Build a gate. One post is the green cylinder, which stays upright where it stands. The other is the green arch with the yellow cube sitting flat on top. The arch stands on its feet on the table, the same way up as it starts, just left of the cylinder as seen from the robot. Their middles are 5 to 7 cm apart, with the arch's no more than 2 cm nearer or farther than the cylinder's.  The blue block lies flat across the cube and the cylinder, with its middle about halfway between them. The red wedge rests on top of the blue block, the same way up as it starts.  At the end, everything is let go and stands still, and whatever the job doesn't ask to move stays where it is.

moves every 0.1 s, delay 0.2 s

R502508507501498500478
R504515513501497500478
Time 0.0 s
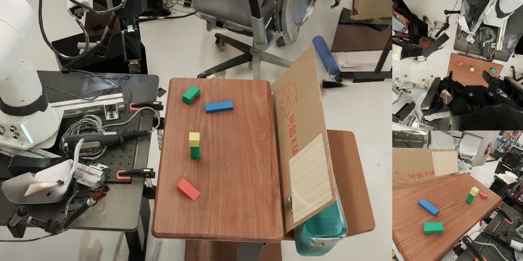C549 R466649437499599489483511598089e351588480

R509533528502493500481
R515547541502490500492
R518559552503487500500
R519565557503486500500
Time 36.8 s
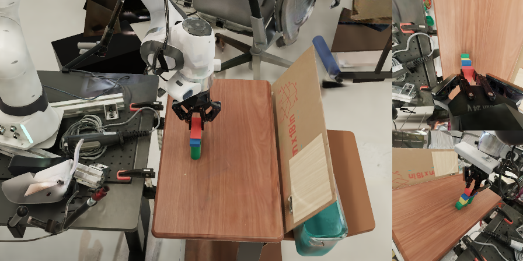C549 R499742473500600500600500493031e418594487

R499501500
R499503500
R499503500501500500540
R499503500501500500540
R500502500501500500540
R500501501501500500540
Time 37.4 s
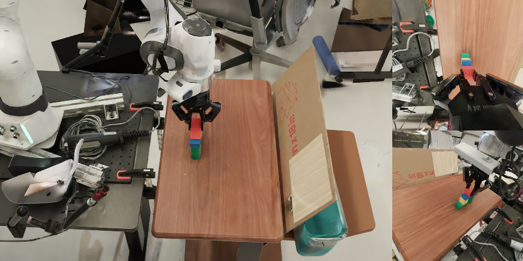C549 R498743473500600499600500493035e419594487

R501493501501500500539
R501485501501500499529
R500470501501500500519
R499456501501500500510
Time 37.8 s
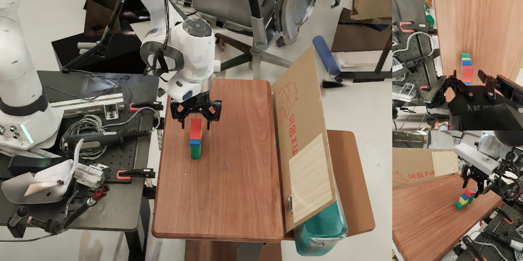C549 R498743473499600499600501493073e418594487

R493448503
R488446505
R484455506
R482465506
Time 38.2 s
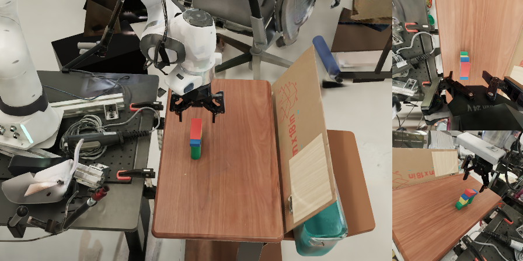C549 R499734472500600499600500494088e413591485

R483479505
R486488504
R489493504
R491495503
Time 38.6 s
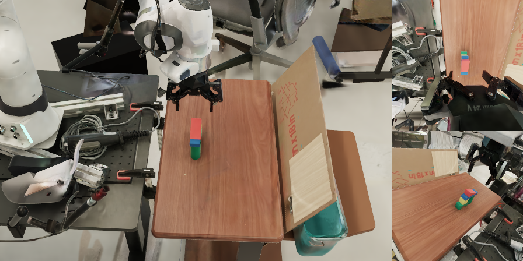C549 R497725472501600500600499494088e404587480

R493495503
R495495503
R496496502
R498497501
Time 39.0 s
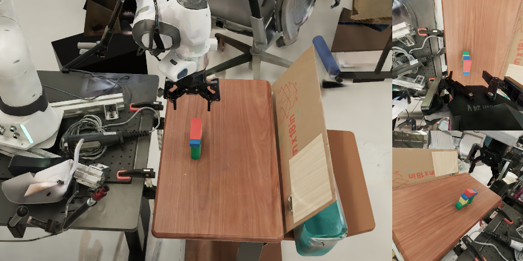C549 R495724473500600500600500493088e402587480

hold
hold
hold
hold
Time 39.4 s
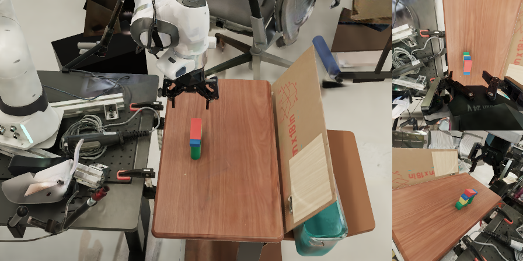C549 R495723473500600500600500493088e401586479

hold
hold
hold
hold
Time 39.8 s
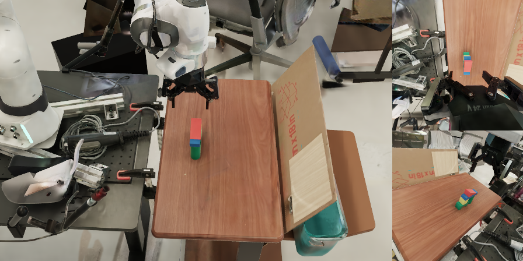C549 R494723474500600500600500493088e401586479

hold
hold
hold
hold
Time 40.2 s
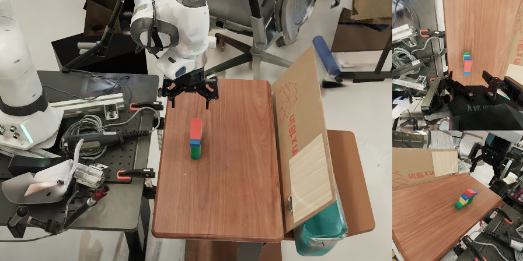C549 R494723474500600500600500493088e401586479

hold
hold
hold
hold
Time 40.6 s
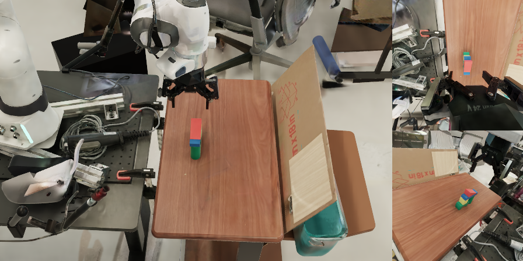C549 R494723474500600500600500493088e401586479

done
